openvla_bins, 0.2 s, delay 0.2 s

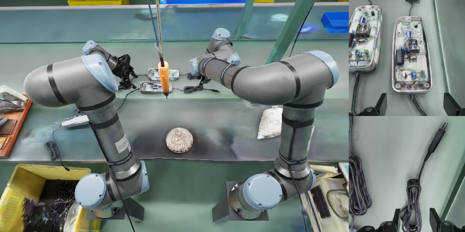R 148 -201 1179, -22 54 82, 20 84 -50, 42. L -220 -193 1187, 58 42 70, -2 86 -50, 77. Camera 983, -2 -50 -86

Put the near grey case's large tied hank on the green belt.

133 122 118 128 128 128 122 95 128 113 134 121 152 134
